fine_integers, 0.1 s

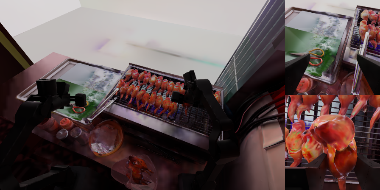R 408 -290 289, 30 -8 -95, -23 -97 2, 34. L 351 333 384, 77 -1 -64, -2 -100 -1, 86. Camera -46 -51 914, 63 3 -78, 6 -100 0
40787,-29028,28861,30345,-3440,4766,3403,35140,33251,38419,-28443,323,-13265,8591

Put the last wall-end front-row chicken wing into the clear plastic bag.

40895,-29026,29276,30339,-3447,4781,2775,35139,33251,38421,-28440,313,-13277,8600
